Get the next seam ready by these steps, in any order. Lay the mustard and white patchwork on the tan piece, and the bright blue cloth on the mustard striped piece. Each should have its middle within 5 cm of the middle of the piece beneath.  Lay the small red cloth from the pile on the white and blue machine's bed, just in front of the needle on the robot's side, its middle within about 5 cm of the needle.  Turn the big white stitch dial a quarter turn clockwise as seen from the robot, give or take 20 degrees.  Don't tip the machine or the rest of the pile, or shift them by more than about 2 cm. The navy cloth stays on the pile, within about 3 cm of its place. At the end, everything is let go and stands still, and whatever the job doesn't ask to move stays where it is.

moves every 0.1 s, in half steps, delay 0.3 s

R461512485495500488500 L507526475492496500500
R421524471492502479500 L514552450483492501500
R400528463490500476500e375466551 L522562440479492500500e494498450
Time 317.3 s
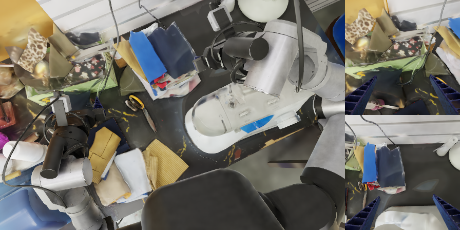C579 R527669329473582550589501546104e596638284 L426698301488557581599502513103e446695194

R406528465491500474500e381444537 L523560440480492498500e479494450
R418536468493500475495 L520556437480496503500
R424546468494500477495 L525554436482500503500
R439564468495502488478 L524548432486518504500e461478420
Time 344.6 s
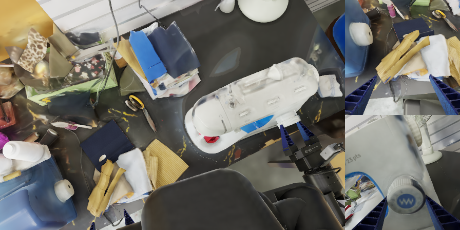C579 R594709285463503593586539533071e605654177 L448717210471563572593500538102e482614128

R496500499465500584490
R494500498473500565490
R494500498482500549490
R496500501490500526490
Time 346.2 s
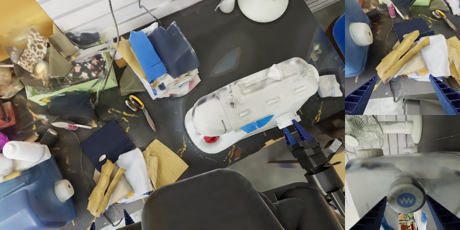C579 R594709285462503593501600497084e618648190 L448717210471563572593500538102e482614128

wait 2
R506500487
R512498474
R518502459
R518502453
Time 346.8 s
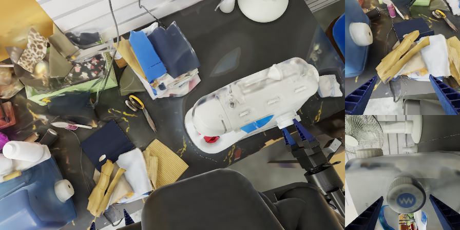C579 R594709285462503593501600497092e618648190 L448717210471563572593500538102e482614128

R503446459514500496500
R486390471529500494500
R477364485538500492500
R475362493538498490500
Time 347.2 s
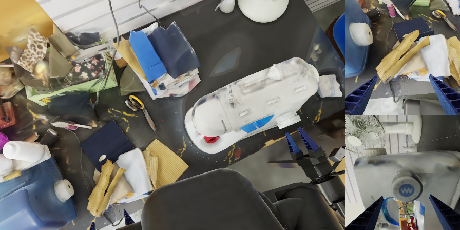C579 R597706277462501593502600499092e618645187 L448717210471563572593500538102e482614128

R470362502537496488500
R468364510537496488500
R459368519537494488500
R451372525537492486500
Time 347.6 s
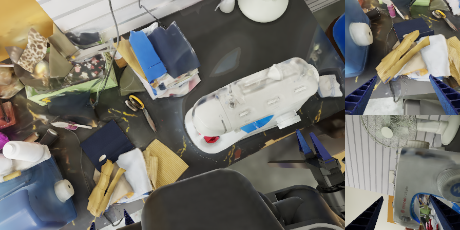C579 R592679274461480590509596525092e615636180 L448717210471563572593500538102e482614128

R441378533535490485500
R433384539534488485500
R422394548531488486500
R416400555529488486500e524536534
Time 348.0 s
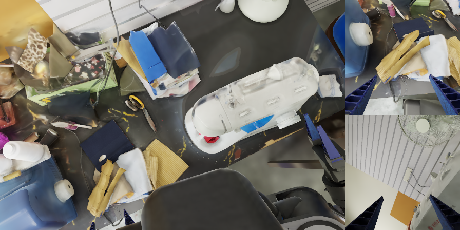C579 R584653279454462580516585550092e615631179 L448717210471563572593500538102e482614128

R408414561525490486500
R404424566522492488500
R397440570517490486500
R394452573511492484500
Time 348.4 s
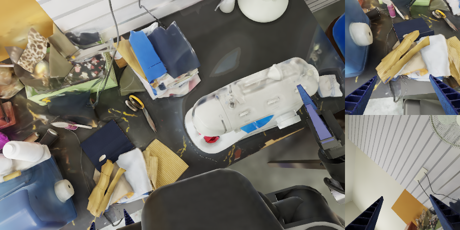C579 R568632290444453568521571567092e619635185 L448717210471563572593500538102e482614128

R388472572503490482500
R383486568497488480500
R383508566492486479500
R384524564488484478500
